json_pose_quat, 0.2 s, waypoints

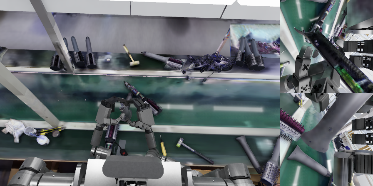R 416 49 211, 25 86 -45, -96 18 -20, 62, tips -59 -56 143, -75 -126 141, -52 -147 140, -6 -90 65. L 402 74 271, 6 -93 -35, 99 0 17, 28, tips -56 91 120, -64 135 124, -33 138 122, -11 105 33. Camera -14 -9 1227, 48 -1 -87, 3 -100 2
{"right": {"position": [0.416, 0.049, 0.211], "rotation": [0.454, -0.583, 0.619, 0.267], "gripper": 0.062, "thumb": [-0.059, -0.056, 0.143], "index": [-0.075, -0.126, 0.141], "middle": [-0.052, -0.147, 0.140], "ring": [-0.006, -0.090, 0.065]}, "left": {"position": [0.402, 0.074, 0.271], "rotation": [0.451, 0.613, 0.546, -0.349], "gripper": 0.028, "thumb": [-0.056, 0.091, 0.120], "index": [-0.064, 0.135, 0.124], "middle": [-0.033, 0.138, 0.122], "ring": [-0.011, 0.105, 0.033]}}

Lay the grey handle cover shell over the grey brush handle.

{"right": {"position": [0.416, 0.051, 0.211], "rotation": [0.453, -0.583, 0.619, 0.267], "gripper": 0.064, "middle": [-0.052, -0.146, 0.140], "ring": [-0.006, -0.090, 0.064]}, "left": {"gripper": 0.026, "ring": [-0.011, 0.105, 0.032]}}
